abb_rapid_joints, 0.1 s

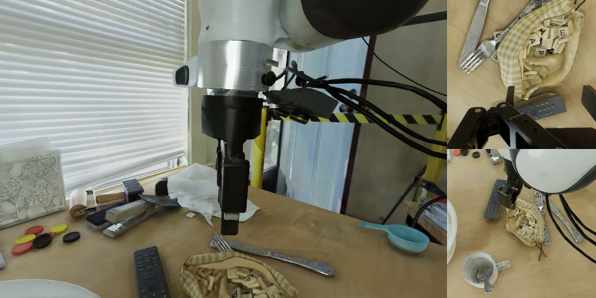R joints 11 19 7 -120 -7 140 6, 559 179 152, 2 -2 -100, -30 95 -2, 75. Camera 500 452 313, 23 -95 -23, -97 -24 2
MoveAbsJ [11.1,18.9,7.1,-120.1,-6.6,139.6,6.1], vmax, fine, tool0;
g_MoveTo 75.4;

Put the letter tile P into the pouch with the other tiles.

MoveAbsJ [9.9,17.5,8.3,-121.6,-4.4,138.4,3.8], vmax, fine, tool0;
g_MoveTo 88.2;
